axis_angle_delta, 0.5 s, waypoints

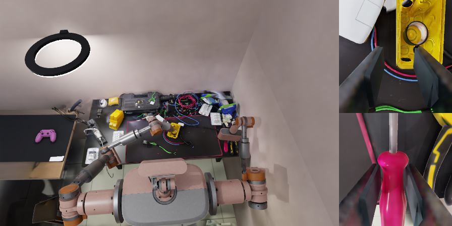R 406 -441 58, 1 3 -100, -17 -99 -3, 23. L 516 -29 99, 26 -27 -93, -35 -92 17, 28. Camera -158 -16 1353, 55 -3 -84, -7 -100 -1

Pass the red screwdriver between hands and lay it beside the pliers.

right position: -0.8 -0.7 -4.2; rotation: -0.99 0.10 0.08 1.7; gripper: 3.5
left position: 0.0 -0.2 0.2; rotation: -0.58 -0.32 -0.75 0.7; gripper: 2.8
